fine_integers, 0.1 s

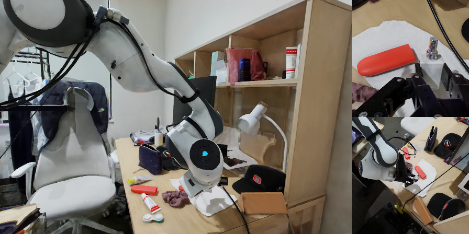R 703 -57 76, 58 52 -63, 67 -74 1, 30. Camera 240 -503 426, 55 82 -14, 83 -56 2
70251,-5680,7617,-24139,-9309,-11611,3036

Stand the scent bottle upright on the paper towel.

71037,-5587,6384,-21424,-9280,-13694,0
